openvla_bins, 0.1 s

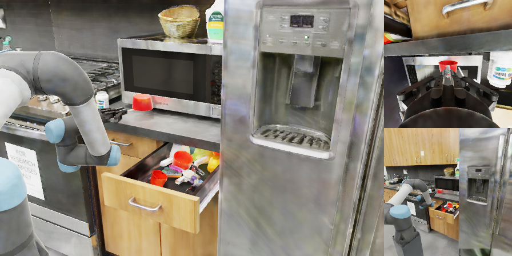R -280 -66 1355, 66 -27 70, -75 -31 58, 14. Camera 496, 0 -93 -37

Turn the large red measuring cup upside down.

128 128 128 128 128 129 0
